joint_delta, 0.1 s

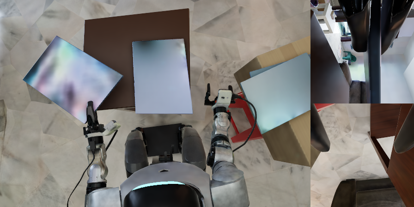R joints -13 -7 -22 66 4 -33 11, 300 -255 670, 90 -19 -39, 20 98 -1, 78. L joints 25 25 -4 -13 67 5 18, 262 225 834, 100 6 -1, 1 1 100, 12. Camera 148 -16 1570, 13 3 -99, -12 -99 -5

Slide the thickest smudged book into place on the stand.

R606482554392384397484500 L500500500500500500500488
